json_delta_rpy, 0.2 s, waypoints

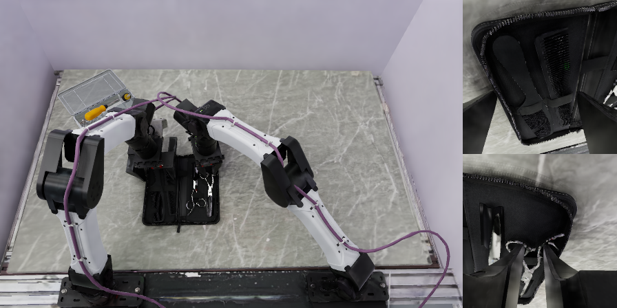R 335 46 19, 10 2 -99, 23 -97 0, 21. L 319 192 24, 6 -24 -97, -6 -97 23, 88. Camera -167 25 960, 51 -4 -86, -2 -100 4

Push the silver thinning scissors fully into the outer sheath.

{"right": {"position": {"x": -16.2, "y": -2.6, "z": 1.2}, "rotation": {"roll": -1.1, "pitch": 0.6, "yaw": -4.0}, "grip": 0.10}, "left": {"position": {"x": 1.0, "y": -10.5, "z": -3.1}, "rotation": {"roll": -2.5, "pitch": -0.5, "yaw": -1.0}}}
